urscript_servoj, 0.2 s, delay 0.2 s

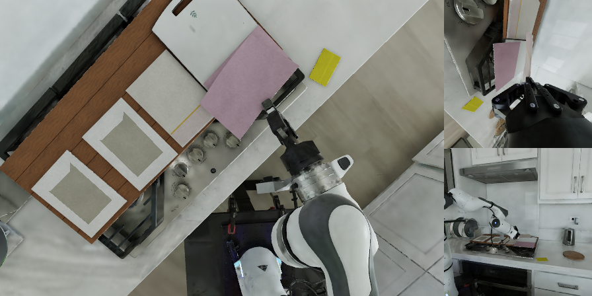R joints 2 -10 -1 -135 103 160 -46, 619 28 193, 80 37 -47, 27 48 83, 2. Camera 620 157 759, -16 -4 -99, -5 -100 4
servoj([0.0371, -0.1790, -0.0101, -2.3606, 1.8013, 2.7875, -0.7974])
rq_move(250)

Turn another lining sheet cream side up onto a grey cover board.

servoj([-0.0371, -0.2568, 0.1640, -2.3491, 0.8155, 2.8371, 0.0028])
rq_move(255)
